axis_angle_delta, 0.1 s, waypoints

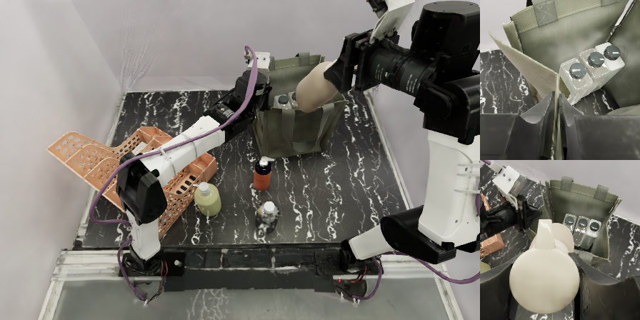R 303 -186 495, 84 44 -31, 46 -89 0, 46. L 451 -51 285, 91 -33 -27, -31 -95 11, 3. Camera -125 10 846, 51 2 -86, 0 -100 -2

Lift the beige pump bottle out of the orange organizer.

right position: -0.1 0.1 -0.3; rotation: -0.32 0.90 0.30 1.1; gripper: 0.1
left position: -0.3 2.0 -0.3; rotation: -0.95 -0.31 -0.03 1.8; gripper: 0.0
